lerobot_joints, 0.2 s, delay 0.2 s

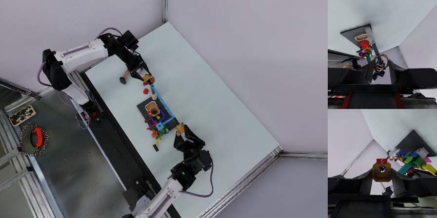R joints 4 80 49 -11 -39 96, 344 -143 196, 53 67 -52, -71 2 -71, 55. L joints 2 95 80 -56 30 -87, 362 202 196, 31 -50 -81, 93 -1 36, 44. Camera 217 -169 955, 15 21 -97, 81 -59 0
{"right_j1.pos": 3.7, "right_j2.pos": 79.8, "right_j3.pos": 49.5, "right_j4.pos": -10.7, "right_j5.pos": -39.1, "right_j6.pos": 96.1, "right_grip.pos": 64, "left_j1.pos": 1.6, "left_j2.pos": 94.7, "left_j3.pos": 79.8, "left_j4.pos": -55.7, "left_j5.pos": 30.0, "left_j6.pos": -87.1, "left_grip.pos": 52}

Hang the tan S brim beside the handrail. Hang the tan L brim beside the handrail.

{"right_j1.pos": 6.3, "right_j2.pos": 80.0, "right_j3.pos": 49.4, "right_j4.pos": -8.6, "right_j5.pos": -36.0, "right_j6.pos": 98.5, "right_grip.pos": 16, "left_j1.pos": -0.4, "left_j2.pos": 93.3, "left_j3.pos": 78.3, "left_j4.pos": -53.3, "left_j5.pos": 28.0, "left_j6.pos": -88.7, "left_grip.pos": 0}
